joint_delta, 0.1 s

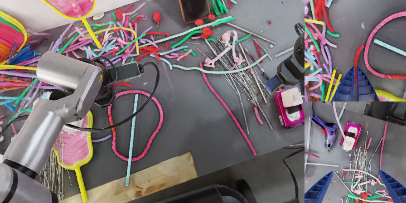R joints -61 -87 74 -112 94 -68 -64, 295 -337 178, -10 -3 -99, -28 96 -1, 101. L joints -56 27 -57 -58 -116 -64 -36, 440 85 40, 6 -20 -98, -100 -1 -6, 4. Camera 211 37 1002, 15 -5 -99, -32 -95 0

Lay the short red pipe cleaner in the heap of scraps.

R500500500500500500500501 L506517504488506499508496
